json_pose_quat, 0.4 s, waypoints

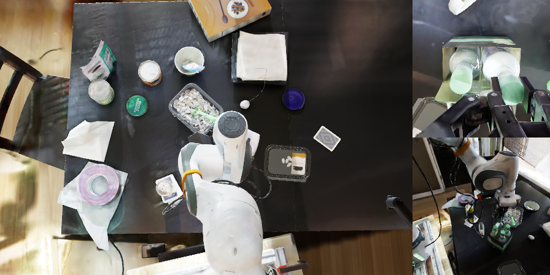R 453 -121 185, 0 0 -100, 95 30 0, 26. Camera 283 -24 1352, 18 -4 -98, -20 -98 0
{"arm": {"position": [0.453, -0.121, 0.185], "rotation": [0.000, 0.590, 0.807, 0.000], "gripper": 0.026}}

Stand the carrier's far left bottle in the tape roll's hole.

{"arm": {"position": [0.453, -0.105, 0.336], "rotation": [-0.002, 0.590, 0.807, 0.000], "gripper": 0.000}}
